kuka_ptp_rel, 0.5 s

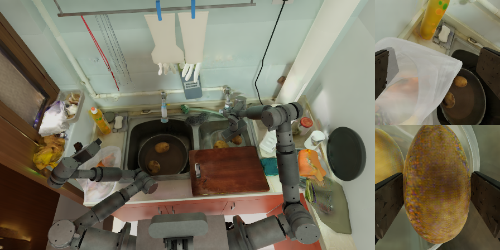R joints -133 -73 118 -96 141 39 23, 552 -334 -60, 19 -22 -96, 43 -86 28, 59. L joints -1 129 -119 -141 74 136 17, 393 410 224, 77 1 -64, 32 -87 38, 78. Camera -88 -35 1099, 54 -1 -84, -5 -100 -3

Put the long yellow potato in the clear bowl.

R: PTP_REL {A1 -5.39, A2 -7.48, A3 -0.58, A4 4.00, A5 -0.79, A6 -1.42, A7 3.77}
R: GRIP(18.8)
